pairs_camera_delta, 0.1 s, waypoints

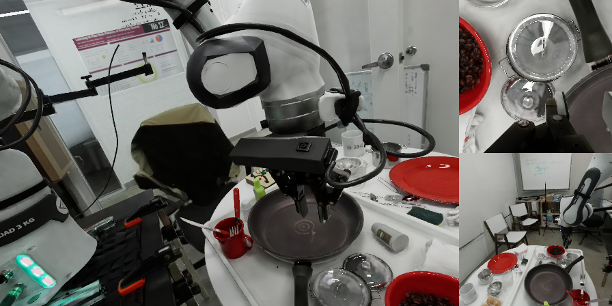R 149 105 400, 28 90 35, -71 -5 70, 29. Camera 498, -28 -89 -35

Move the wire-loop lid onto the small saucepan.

position x=+31 y=+43 z=-1 rotation rx=+1.4 ry=+1.2 rz=-1.5 grip=+1
